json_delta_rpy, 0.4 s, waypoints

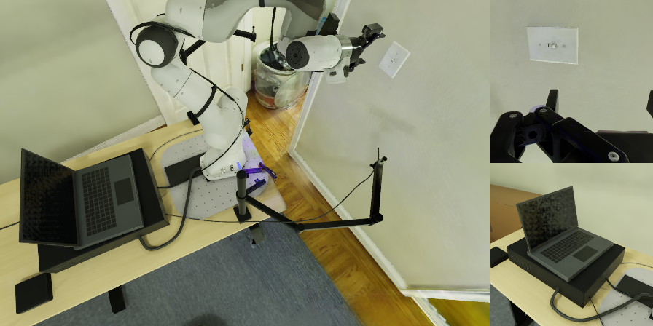R -492 81 452, -94 -8 -32, -32 -3 95, 84. Camera 169 540 1018, -18 -40 -90, -91 41 0

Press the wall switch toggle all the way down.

{"arm": {"position": {"x": -4.2, "y": -30.9, "z": -9.9}, "rotation": {"roll": 0.1, "pitch": 0.8, "yaw": 3.2}}}
